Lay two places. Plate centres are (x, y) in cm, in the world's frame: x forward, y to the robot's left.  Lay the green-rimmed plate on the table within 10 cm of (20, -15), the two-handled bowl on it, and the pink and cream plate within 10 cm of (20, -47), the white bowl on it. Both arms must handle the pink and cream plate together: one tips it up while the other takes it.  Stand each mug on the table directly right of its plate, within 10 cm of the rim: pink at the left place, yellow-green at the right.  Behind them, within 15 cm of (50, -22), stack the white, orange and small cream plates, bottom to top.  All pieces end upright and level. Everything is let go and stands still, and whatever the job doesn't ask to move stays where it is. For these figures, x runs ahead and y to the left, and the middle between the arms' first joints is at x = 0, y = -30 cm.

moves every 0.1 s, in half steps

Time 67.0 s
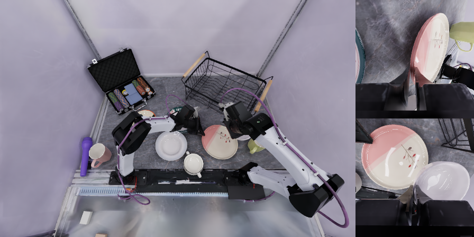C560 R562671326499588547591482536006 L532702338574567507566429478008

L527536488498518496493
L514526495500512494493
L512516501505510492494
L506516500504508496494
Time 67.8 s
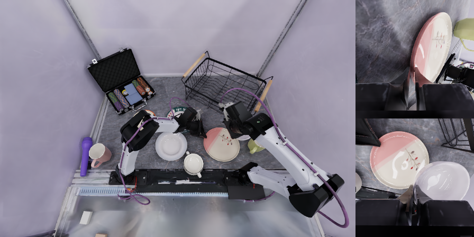C560 R562671326499588547591482536006 L535708338576565504563427475007

L484530499501502510494
L484528499501502510494
L482528499501502512494
L482526499501502510494
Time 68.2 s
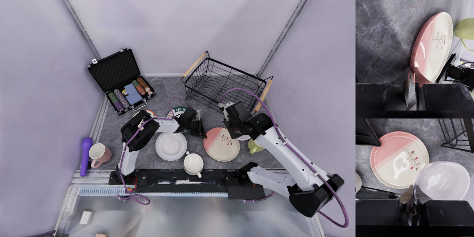C560 R562671326499588547591482536006 L535708338576565504563427474007

L482526499501500510494
L478536494502500520514
L473546492506500529507
L477544490507500533518
L477544488507500537509
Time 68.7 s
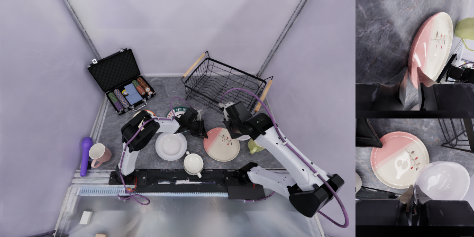C560 R562671326499588547591482536006 L537708338576565505564428472020

L473544490505500535509
L465548491503498534500
L448544500500498530500
L435538505498498530500
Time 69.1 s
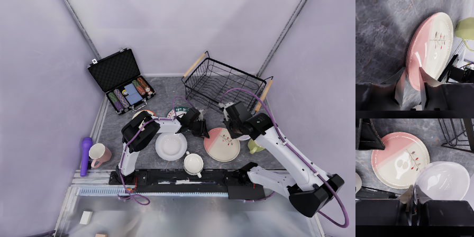C560 R562671326499588547591482536006 L538707338574566506565430470025

L421534512498498530500
L410528517498498530500
L400514522496498530500
L400496520496498528500
